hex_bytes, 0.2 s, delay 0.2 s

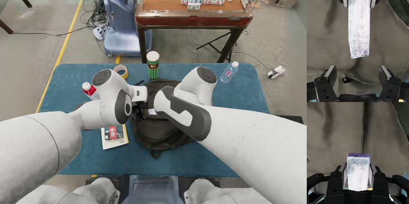R 50 689 251, -31 95 0, 2 1 -100, 32. L -69 693 251, 30 95 0, 3 0 -100, 62. Camera 851, -2 92 40, 100 2 0

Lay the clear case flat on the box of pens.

7C47FE817800800800FFD800800800800800800440
